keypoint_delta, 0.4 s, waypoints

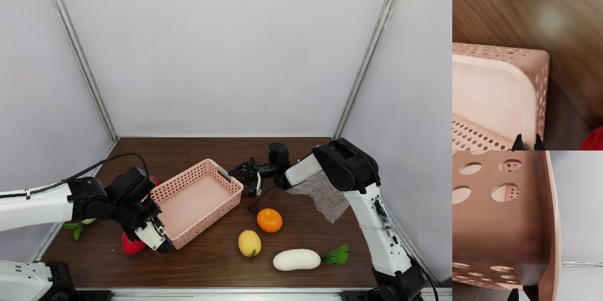R 19 568 558, -99 6 -14, -6 -100 0, 16. L -196 565 351, 33 90 29, -67 44 -59, 10. Camera 651, 0 63 78, 100 0 0

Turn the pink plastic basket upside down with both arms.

R499500500499483497501515496 L502500501506495507496501498
